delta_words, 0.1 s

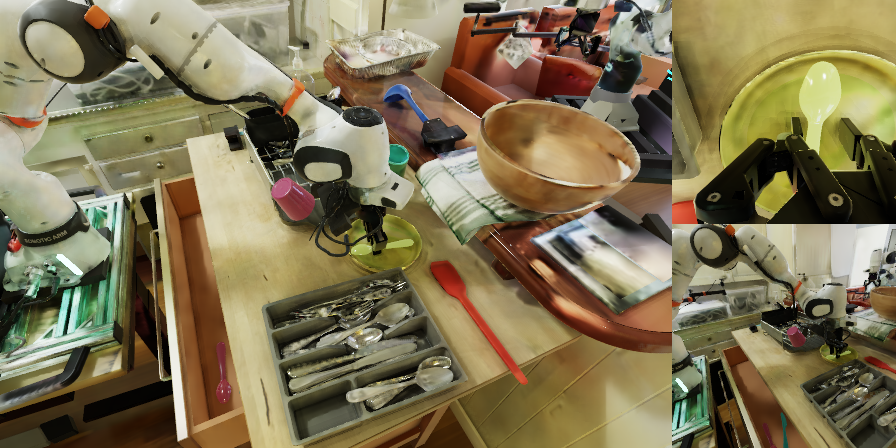R 90 636 573, 13 99 3, -24 0 97, 36. Camera 655, 0 70 71, 100 0 0

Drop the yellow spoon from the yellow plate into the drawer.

R right 15 down 8 away 1 tipaway 1 cw 1 tipright 2 close 1
